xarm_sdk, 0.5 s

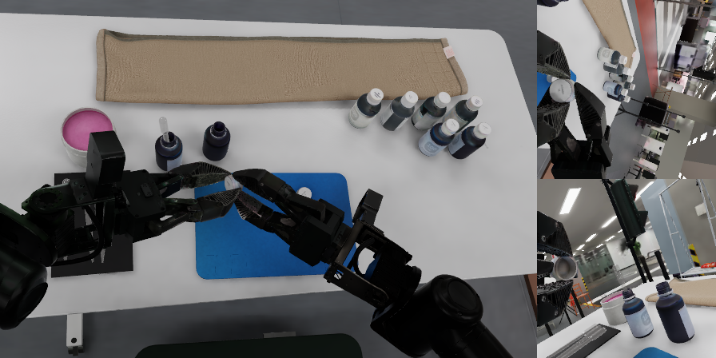R 406 112 182, 59 80 -12, -36 13 -92, 27. L 404 122 184, 30 -92 -25, -88 -36 30, 27. Camera 147 209 855, 36 -20 -91, -8 -98 18
right.set_servo_cartesian([406.3, 112.4, 182.2, -97.5, 21.6, -39.5])
right.set_gripper_position(244)
left.set_servo_cartesian([404.4, 121.8, 183.7, 129.5, -67.3, -19.5])
left.set_gripper_position(243)

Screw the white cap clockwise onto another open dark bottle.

right.set_servo_cartesian([403.0, 107.8, 182.2, -97.8, 21.4, -39.6])
right.set_gripper_position(400)
left.set_servo_cartesian([405.1, 121.1, 184.8, 128.8, -67.5, -18.7])
left.set_gripper_position(158)
